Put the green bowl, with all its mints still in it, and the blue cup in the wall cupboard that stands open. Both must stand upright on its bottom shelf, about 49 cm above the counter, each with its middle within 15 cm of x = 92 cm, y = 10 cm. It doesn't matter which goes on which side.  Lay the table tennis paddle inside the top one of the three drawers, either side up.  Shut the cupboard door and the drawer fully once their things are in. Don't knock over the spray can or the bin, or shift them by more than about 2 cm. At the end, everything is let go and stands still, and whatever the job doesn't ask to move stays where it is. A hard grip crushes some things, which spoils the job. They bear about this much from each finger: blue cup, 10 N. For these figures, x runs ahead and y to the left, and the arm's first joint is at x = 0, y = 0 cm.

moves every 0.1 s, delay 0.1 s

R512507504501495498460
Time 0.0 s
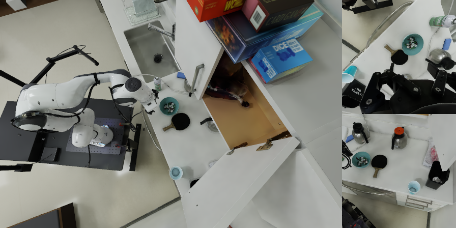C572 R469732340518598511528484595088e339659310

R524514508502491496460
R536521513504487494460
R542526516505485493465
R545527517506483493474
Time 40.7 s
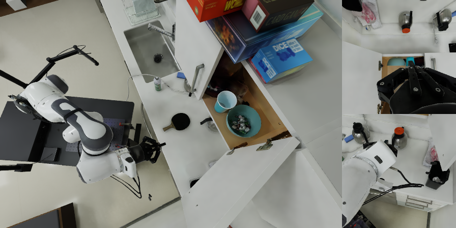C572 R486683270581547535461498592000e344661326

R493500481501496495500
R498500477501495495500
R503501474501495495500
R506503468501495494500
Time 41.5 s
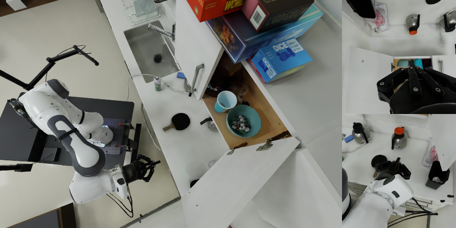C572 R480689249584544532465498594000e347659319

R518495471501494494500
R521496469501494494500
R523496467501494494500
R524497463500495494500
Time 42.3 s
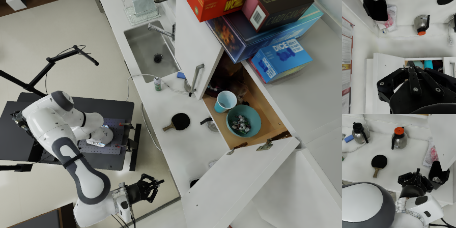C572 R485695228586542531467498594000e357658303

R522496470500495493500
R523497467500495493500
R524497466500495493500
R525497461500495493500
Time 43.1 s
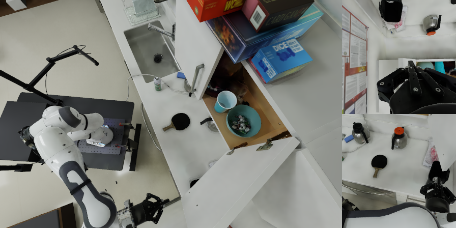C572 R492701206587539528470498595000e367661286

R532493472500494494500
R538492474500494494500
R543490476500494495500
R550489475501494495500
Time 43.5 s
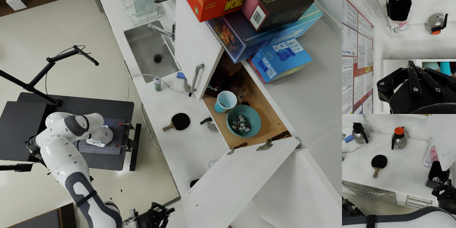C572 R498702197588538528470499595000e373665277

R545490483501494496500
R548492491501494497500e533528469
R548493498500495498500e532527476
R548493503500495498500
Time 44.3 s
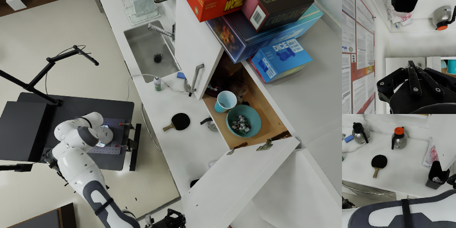C572 R516700192588535532467498594000e384674266

R521495510499498498500
R520495511499498498500
R519495511499497498500
R519495511499498498500
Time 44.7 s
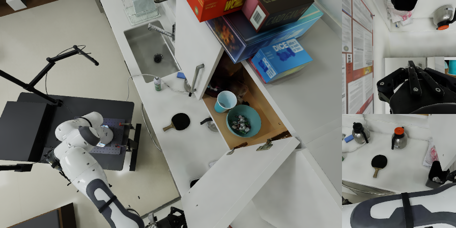C572 R519701194588535531467499594000e385675266

R518495511
R517495509
R514495508
R512495506500497498500
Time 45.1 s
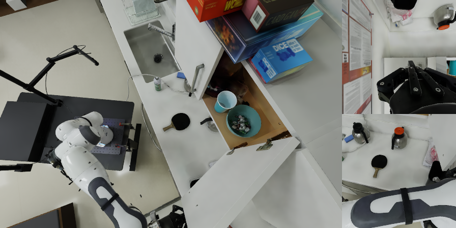C572 R522701196588535531467499594000e386675267

R511495506500497498500
R511495505500497498500
R511495505500497498500
R510496505
R508497504
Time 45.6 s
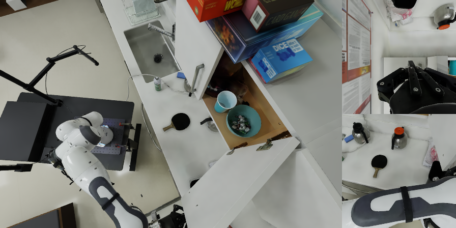C572 R523700196588535531467500594000e387675267

R505498503
R501499501
hold
R498499501
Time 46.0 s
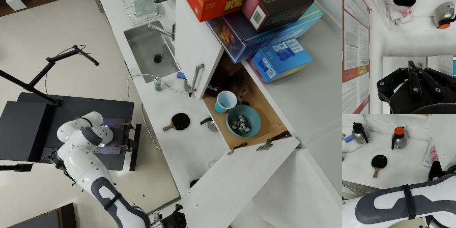C572 R525700197588534533465500594000e388677266

R497499501
R497499501
R497499500
R497500500
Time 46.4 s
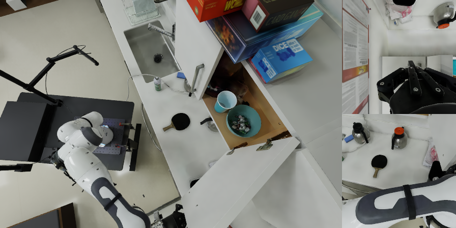C572 R525699197588534533465500594000e388677266

R498500500
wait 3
R492500512
R485500523
R478500535
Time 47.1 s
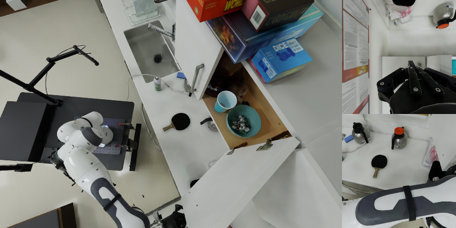C572 R524700197588534534464500593000e387676266

R472499544
R467499549
R466500552
R465501554
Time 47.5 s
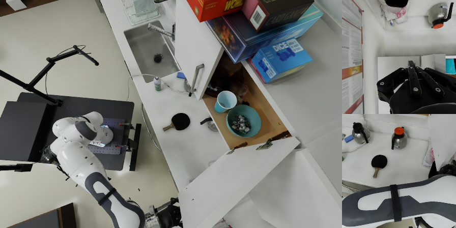C572 R517699207587534535463498593000e381669274

R465502553
R466503554498503500500
R468504553497503500500
R473505545497503499500
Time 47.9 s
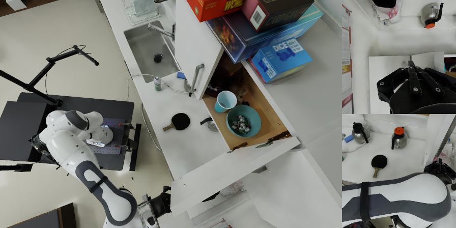C572 R510698219587534536462497593000e373663283

R474506545497503499500
R476506545497504499500
R476507547497504499500
R478506550496504499500
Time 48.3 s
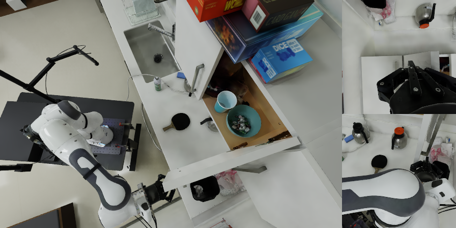C572 R504698231587533537462496592000e366659294

R480506552496503499500
R481506552496503500500
R484505552496504500500
R486505552496504499500
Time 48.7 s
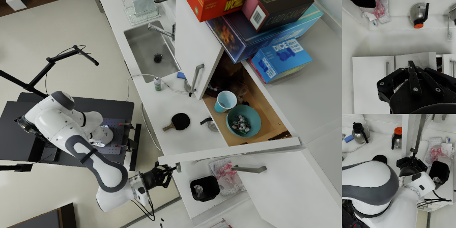C572 R500698246587534537462497592000e358658304

R487505551497504499500
R489505551497504499500
R492505549497504500500
R494505548498504500500
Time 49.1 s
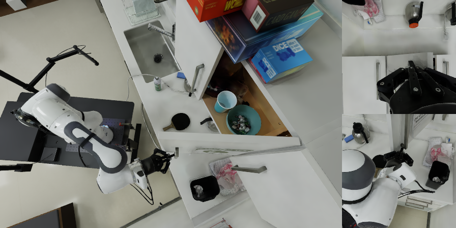C572 R499698261587533537462498592000e352658312

R498505548498504500500
R500505548498504500500
R502505547498504500500
R505504546499504500500e481504512
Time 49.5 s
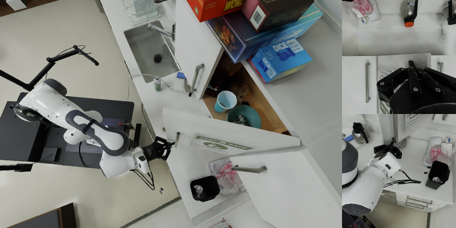C572 R500698276587534537462499592000e347659318

R507504545499504500500e485503509
R509503543499504500500
R513503542499504501500
R516503541499504501500
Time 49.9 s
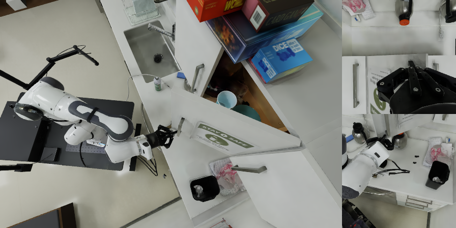C572 R503698290587533536462499592000e344659321

R518502539499504500500
R523500537499504499500
R528499536499504499500
R532500534499503500500
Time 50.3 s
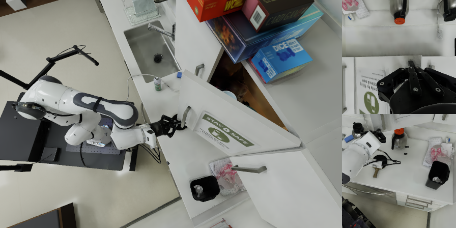C572 R508699304587534536462499593000e345660322

R537500532499503500500
R540500530499503500500
R540500527500503500500
R541500525500503499500
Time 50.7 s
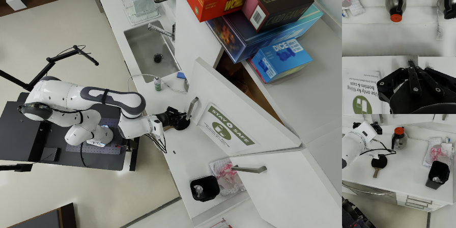C572 R516699315587535535462500593000e350659320

R540500522500503499500
R532500513500504499500
R530500510500503499500
R527500508499503499500
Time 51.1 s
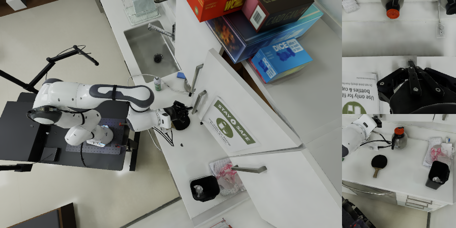C572 R524699323587534536462499593000e358659316

R526500508498503499500
R521500505498503499500
R519501504497503499500
R517501503496502500500
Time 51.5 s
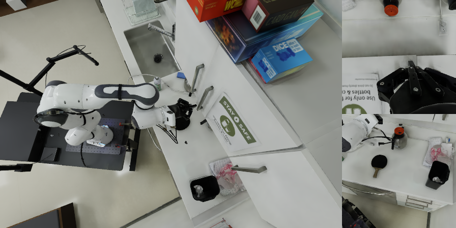C572 R530699326587533536463497593000e364659313

R516501502496502500500
R515501503496502500500
R514501502497503500500
R514502503497503500500
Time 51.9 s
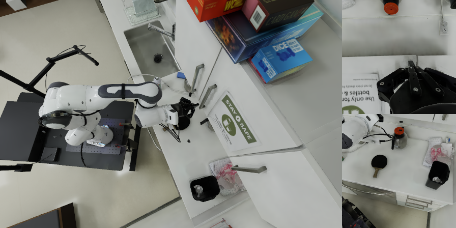C572 R533699327587534536463498593000e367659312

R513502503498503500500
R510502501498503500500
R508501499498503500500
R506501498497502500500
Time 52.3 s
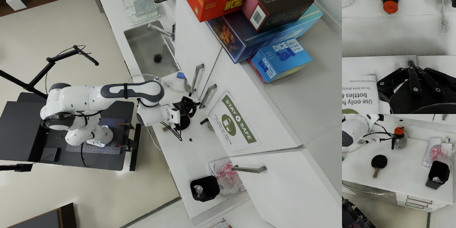C572 R535699329587534536463497593000e370660310

R505501497497502500500
R504501498497502500500
R503501498497503500500
R503501498498502500500
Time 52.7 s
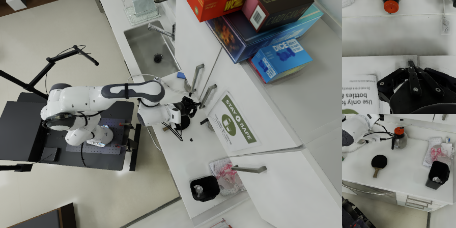C572 R536699328587534535463498593000e371660310

R502501499
hold
hold
hold
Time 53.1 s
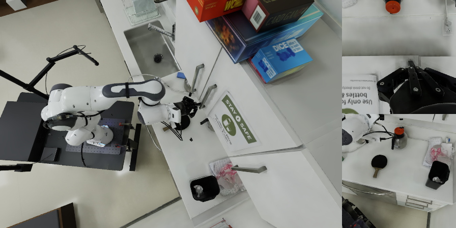C572 R537699328588534533465500594000e371660310

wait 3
R486500494
R472500488
R463507479502501501540
R455513472504502502540
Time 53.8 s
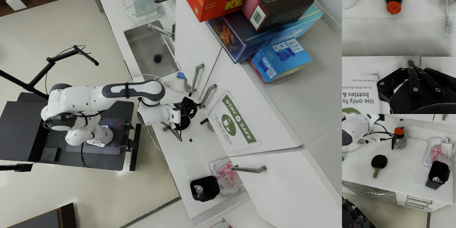C572 R535700326588535532466499594003e369659311

R451518468505502503539
R459514475504501502530
R463518474505501502521
R466522473507502502513
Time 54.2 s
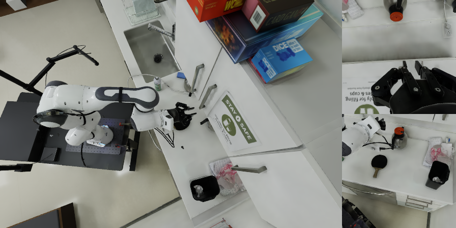C572 R527704319588536531469495595034e363659313

R467527469509502503500
R473521475508502502500
R473521474508502502500
R473521474509502502500
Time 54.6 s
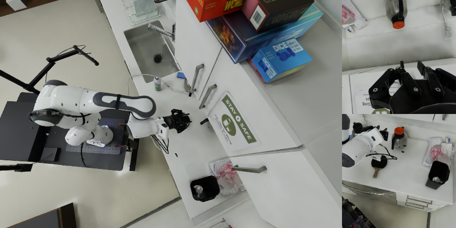C572 R522712310587538530473487595043e359658314

R471524470510503503500
R475518476509502502500
R474518475510503502500
R474518475510503502500
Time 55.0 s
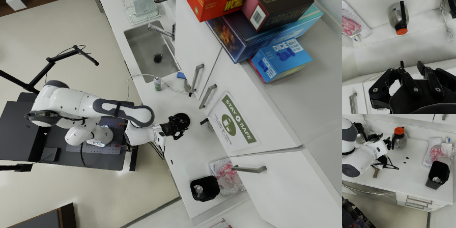C572 R517720302587540529478479595043e358658314

R472522471511504502500
R475516477510503501500
R475517476510503501500
R475517475511504501500
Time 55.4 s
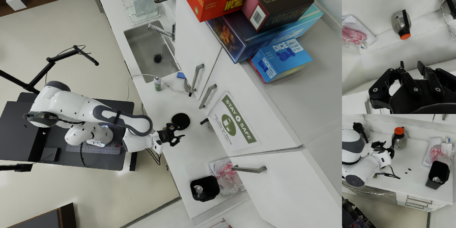C572 R513728294586542529483471594043e358658313

R473521472512504502500
R477515478510503500500
R478517477510503501500
R479519476511504501500
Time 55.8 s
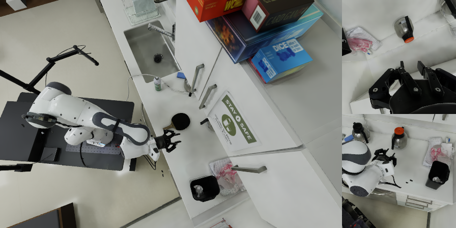C572 R508735286585544528488464592043e358658312

R479524472512505502500
R482519478510503501500
R483521477511503501500
R484523476511503501500
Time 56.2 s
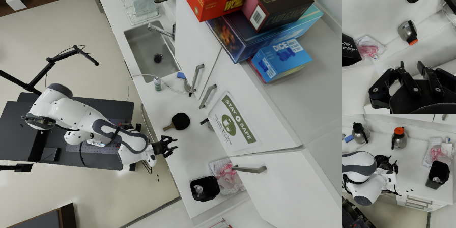C572 R503742278585545527494456590043e359658310

R482527472512504502500
R485521478510503501500
R486522477510503501500
R486524477511503502500
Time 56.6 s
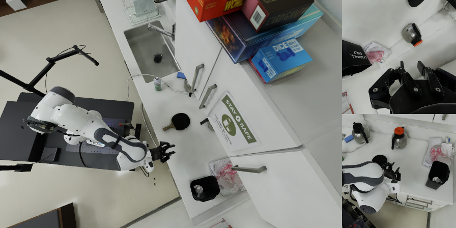C572 R500750271585546527500449586043e363658306

R485528474512504502500
R487522479510503501500
R487524478510503501500
R487525478510503502500
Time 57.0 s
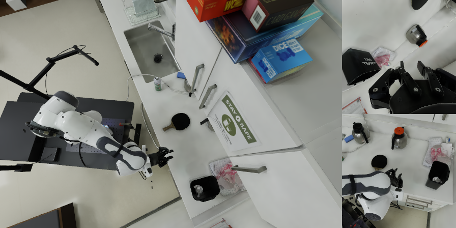C572 R496760263584548527507442581043e367659300

R487529474511503502500
R490521479510502501500
R493522477510503501500
R495524476511503501500
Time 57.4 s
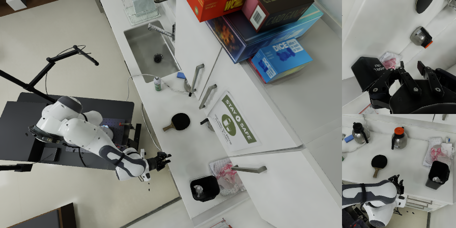C572 R493769257583549527513437576043e371660295

R495528473511504501500
R496521478510503500500
R497524476510503500500
R497525475510504501500
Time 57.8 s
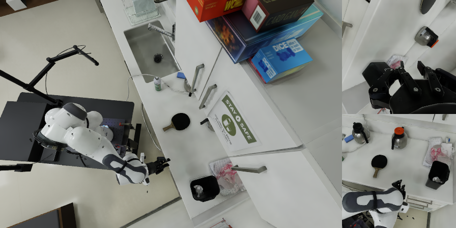C572 R490779250582551528519431570043e376663287

R497529473511504501500
R498522478509503500500
R499524477510503500500
R500527476510504500500
